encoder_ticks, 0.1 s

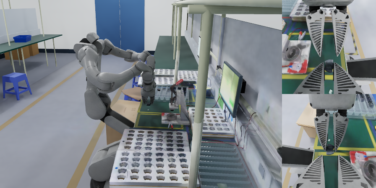R joints -35 -60 -56 -127 26 -53 60, 410 -36 117, -2 53 -85, 100 3 0, 43. L joints 37 55 55 -128 -24 59 -57, 409 11 104, 0 -53 -85, -100 0 0, 27. Camera 539 -1765 818, -10 93 -34, 99 11 0
1653,1362,1415,602,2343,1448,2730,43,2469,2676,2673,595,1772,2715,1400,27

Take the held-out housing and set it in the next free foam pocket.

1657,1367,1411,600,2343,1440,2726,44,2464,2672,2675,597,1771,2716,1403,23
